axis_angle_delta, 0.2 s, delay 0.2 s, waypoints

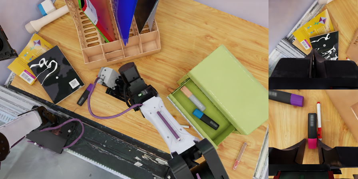R 239 111 19, -4 67 -75, 100 4 -1, 39. L 191 492 153, 31 30 -90, 70 -71 0, 0. Camera 155 1 749, 15 6 -99, 40 -92 0

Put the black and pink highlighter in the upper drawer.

right position: -0.1 -0.2 -0.2; rotation: -0.87 0.15 -0.46 0.7; gripper: 0.0
left position: 0.0 0.0 0.0; rotation: -0.14 0.96 -0.24 0.2
